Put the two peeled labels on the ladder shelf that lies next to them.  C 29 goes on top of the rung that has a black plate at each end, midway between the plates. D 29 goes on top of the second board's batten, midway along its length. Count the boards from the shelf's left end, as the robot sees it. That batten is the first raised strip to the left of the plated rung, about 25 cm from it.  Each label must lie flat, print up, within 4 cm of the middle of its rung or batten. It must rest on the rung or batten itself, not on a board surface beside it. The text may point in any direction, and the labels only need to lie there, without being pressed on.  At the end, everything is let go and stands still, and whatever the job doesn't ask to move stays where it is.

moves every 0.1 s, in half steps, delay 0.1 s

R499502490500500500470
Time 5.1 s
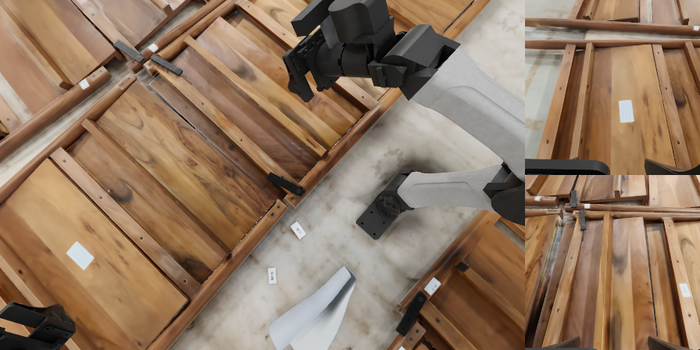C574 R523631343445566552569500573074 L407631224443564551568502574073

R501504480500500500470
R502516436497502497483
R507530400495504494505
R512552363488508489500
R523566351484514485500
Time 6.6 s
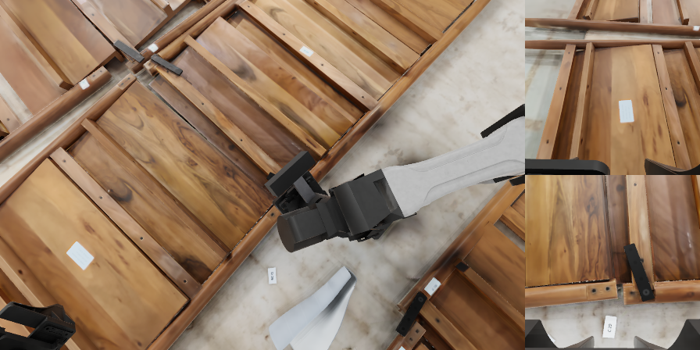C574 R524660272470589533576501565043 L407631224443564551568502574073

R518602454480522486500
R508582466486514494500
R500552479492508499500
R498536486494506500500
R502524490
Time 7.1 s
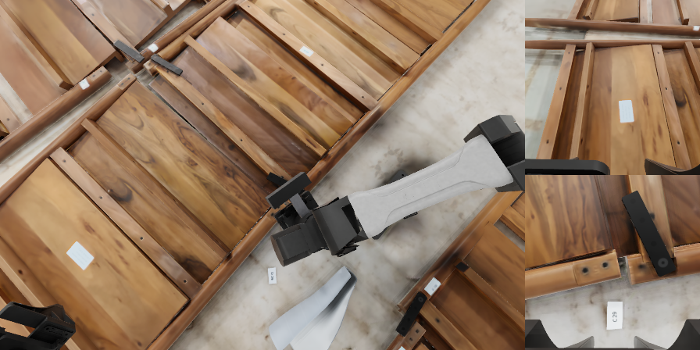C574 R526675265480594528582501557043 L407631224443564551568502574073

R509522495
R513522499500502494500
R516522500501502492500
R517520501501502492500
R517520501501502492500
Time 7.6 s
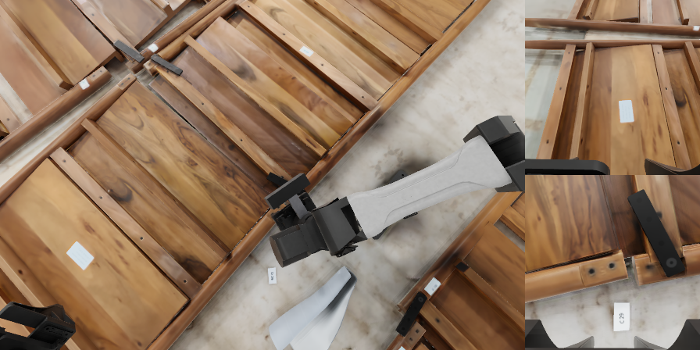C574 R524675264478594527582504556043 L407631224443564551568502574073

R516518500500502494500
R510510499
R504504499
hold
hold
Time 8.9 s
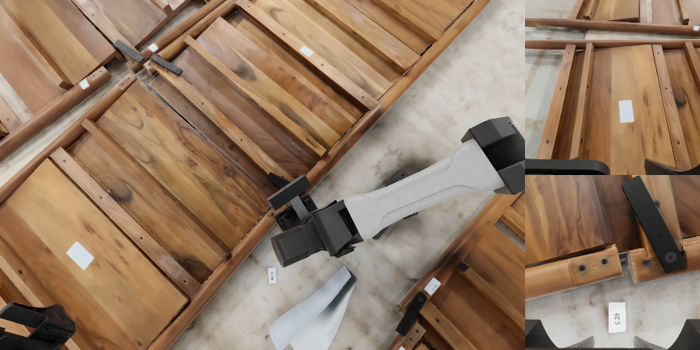C574 R526679264480594527583502555043 L407631224443564551568502574073

R494512514
R492514512500496497500
R494512511
R494514511
R495514510
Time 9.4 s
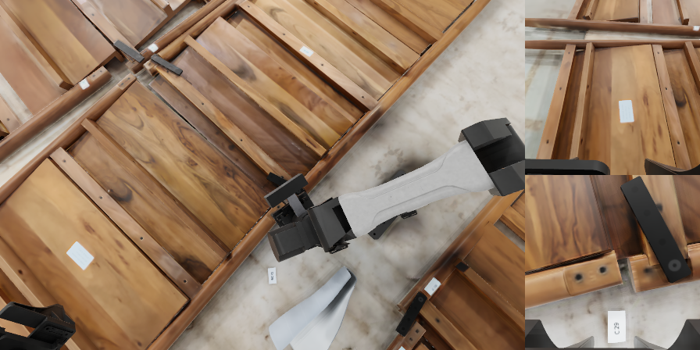C574 R525682266481595526583501555043 L407631224443564551568502574073

R497512511
R495514510
R495516510
R495514507
R497516508
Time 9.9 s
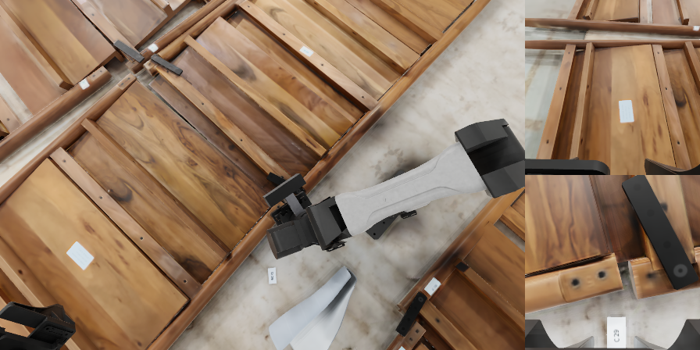C574 R525684267481595526583501556043 L407631224443564551568502574073

R495516507
R497516505
R497516505
R497516505
R500500500
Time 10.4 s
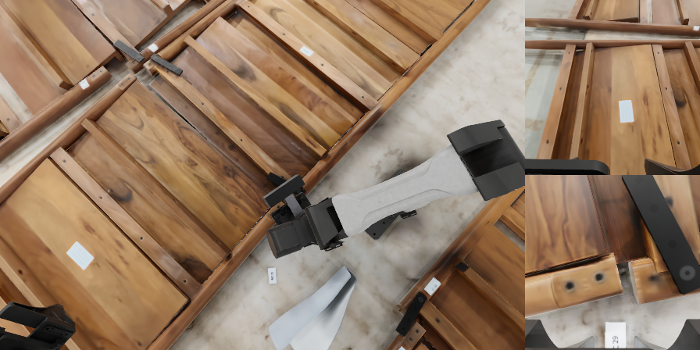C574 R525687267481595526583501556043 L407631224443564551568502574073

hold
R500498500
R500496500
R500494503
R500492503
R500490503
R501490501
R500490503500500500468
R500490503500500500468
R499490501500500500480
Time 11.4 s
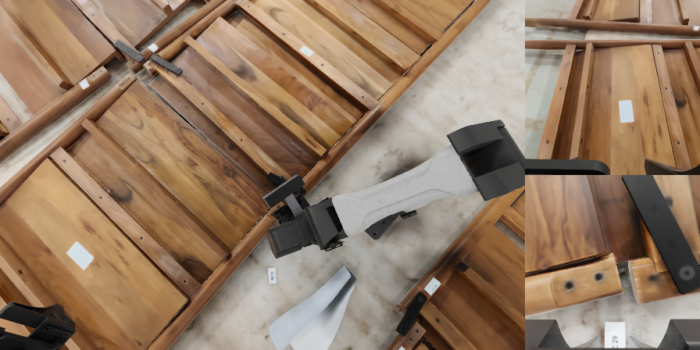C574 R525687267482595526583501556025 L407631224443564551568502574073

R500490500500500500495
R499490501500500500495
R497490500499500501495
R493492498500500503504
R493492498
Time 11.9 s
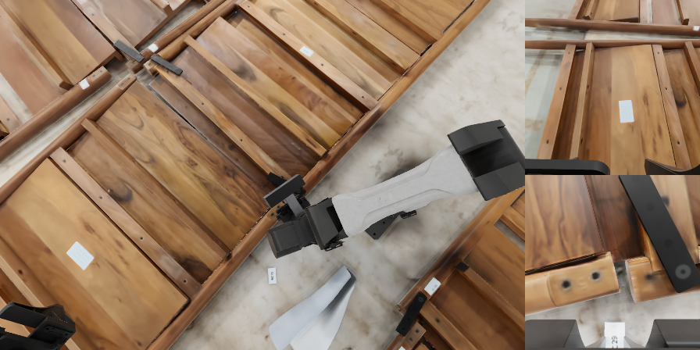C574 R526686267483595527583500556018 L407631224443564551568502574073

R494496500
hold
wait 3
R500496500
R500492500
R501464501
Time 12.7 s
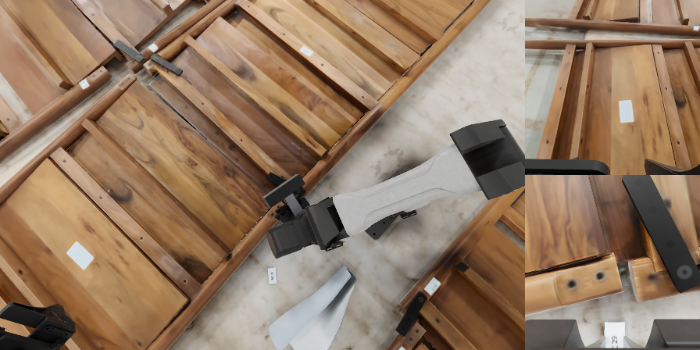C574 R525686267482595526583501556018 L407631224443564551568502574073

R501440501
R492402515500498500500
R487380530501496499500
R472386568505492493500
R464402598505488488500
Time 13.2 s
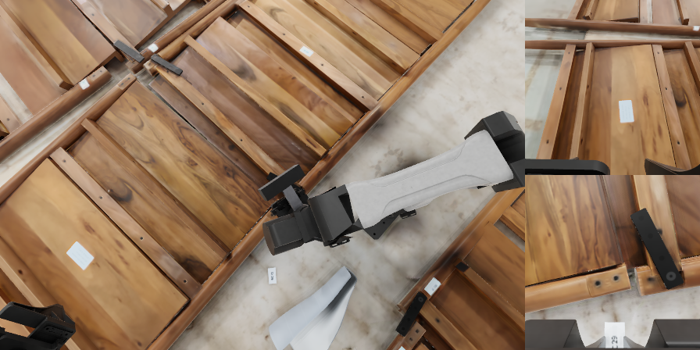C574 R520669268476594525583506556018 L407631224443564551568502574073

R456438622507484483500
R450468627505478479500
R440496625503474479500
R432508625501474480500
R423516624501474486500
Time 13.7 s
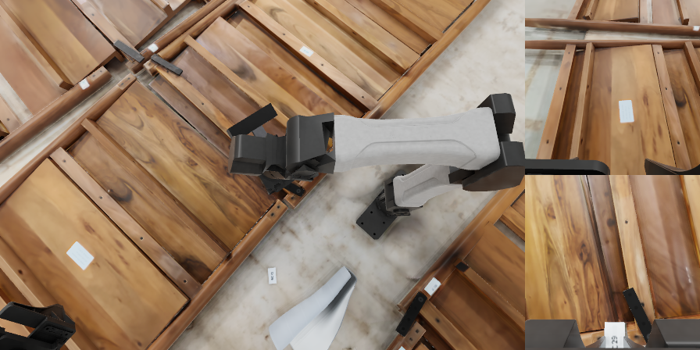C574 R506654294477593527582503557018 L407631224443564551568502574073

R418520624499476490500
R418532624498476491500
R413542625499478493500
R416556622499480493500
R419568617498482491500
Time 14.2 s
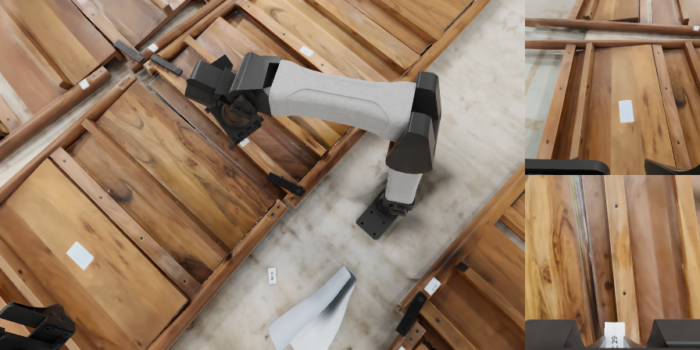C574 R487656321477594527578501563018 L407631224443564551568502574073

R433578599496484493500
R448586583496488493500
R474584549495490491500
R481578530496492493500
R491560514496492496500
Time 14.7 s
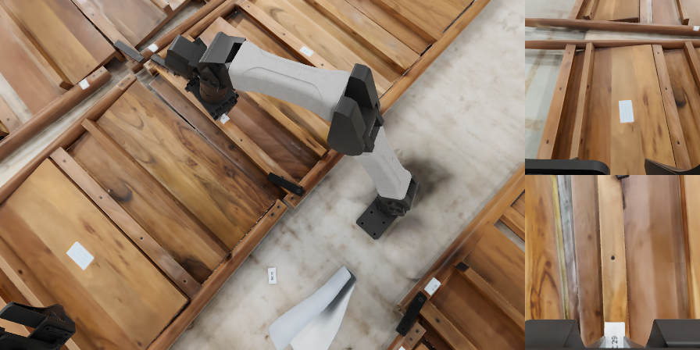C574 R476667338478594526574499567018 L407631224442564551568502574073

R490544509
R492536509
R497536508
R501536507
R502536506
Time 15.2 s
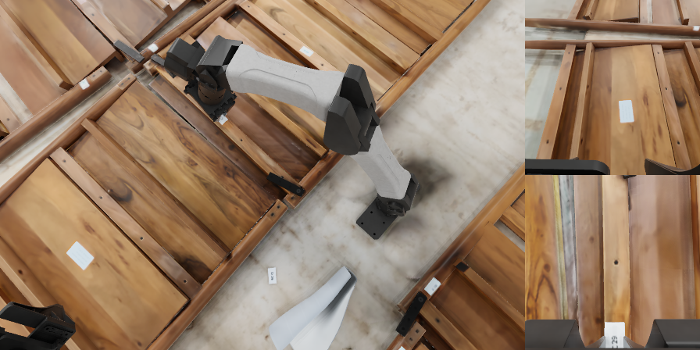C574 R474669339477594526573499569018 L407631224442564551568502574073

R502536506
R504536504498500494500
R504530502498500494500
R503518500
hold
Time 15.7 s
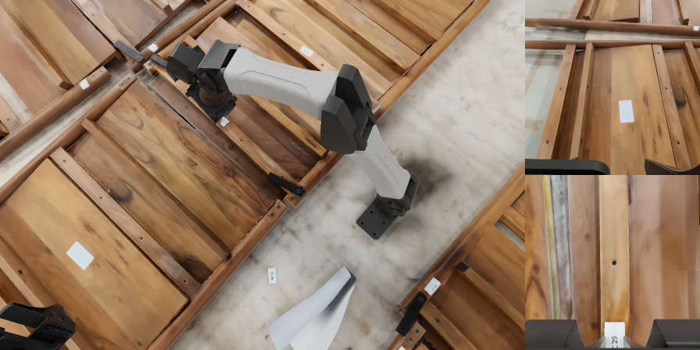C574 R474674340479595524572499569018 L407631224442564551568502574073

R499494501
R499492501
R500494500
R500494500
R500494500
R500494500
R500494500
R500494500
R500494500
R500494500
R500494500
R500494500
R500494500
R500494500
R500494500
R500494500
R500502500
R500508500
R500514500
R500516500
R496514501
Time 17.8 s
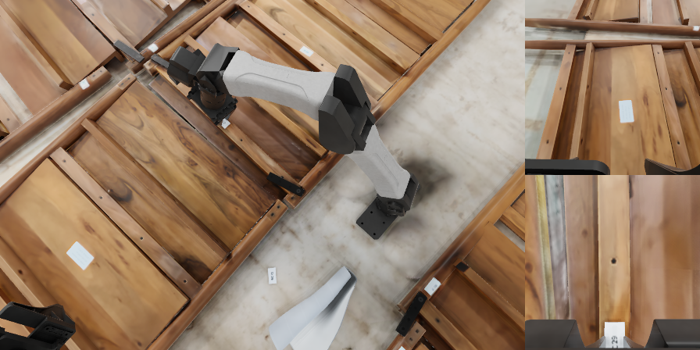C574 R475677340480595523572498569018 L407631224442564551568502574073

R494512502
R493512504
R493518504
R493524504
R500500500500500500500
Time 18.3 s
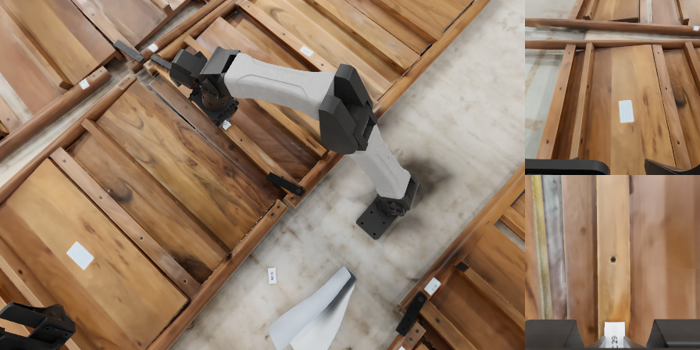C574 R475678339479595524572498569018 L407631224442564551568502574073

hold
hold
hold
R500500500500500500517
R500500500500500500517
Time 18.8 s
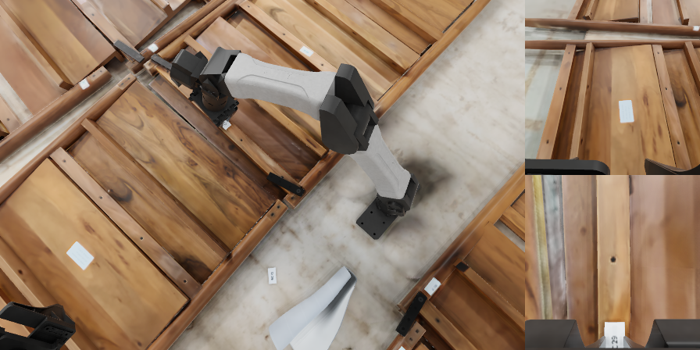C574 R475678339479595524572498569019 L407631224442564551568502574073

R500500500500500500513
hold
hold
hold
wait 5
R500490500 L508502501500500500468
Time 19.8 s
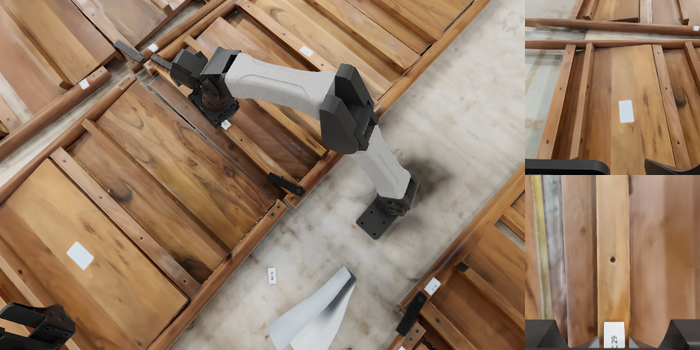C574 R475678340479595524572498569033 L407631224442564551568502574073

R500480500 L518504503500500500468
R517440498505498506500 L558512508499504499481
R534408496509498510500 L596522511497506497500
R574390493519496518500 L631540509493508493505
R599380495528494529500 L646552504489506488500
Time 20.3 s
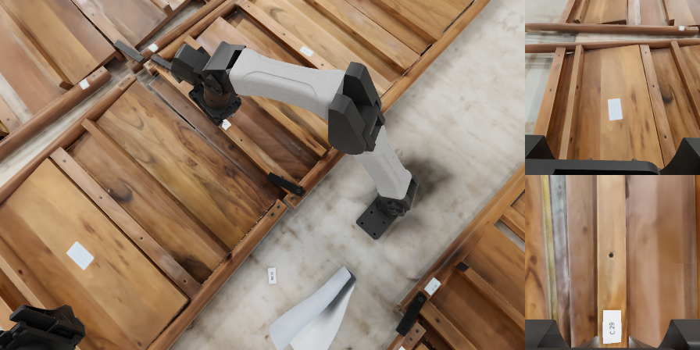C574 R478671338477594525572499570033 L417630228445562556572502569042

R601406499527494527500 L646562499484506485500
R577432512525494526500 L644568493481504485500
R530468522520496520500 L638572490477506486500
R513500518512498508500 L637574488475508487500
R499512511507498502500 L632574489474510489500
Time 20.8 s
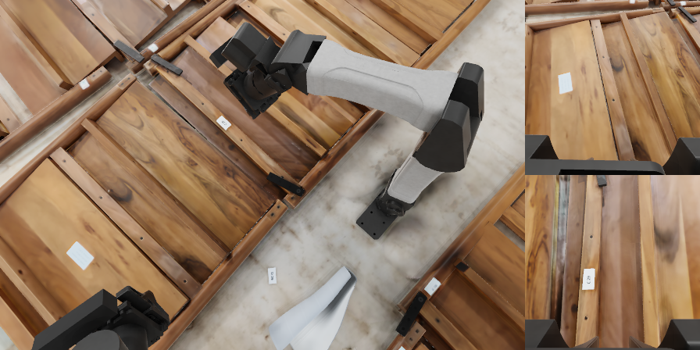C574 R497653336463586535570501571033 L450637234459567562583500556041

R497512508 L631580491472514490500
R498510507 L627588492468518491500
R500510506 L627590492468522491500
R501510504 L625592496465528491500
R501510504 L626594498465534491500
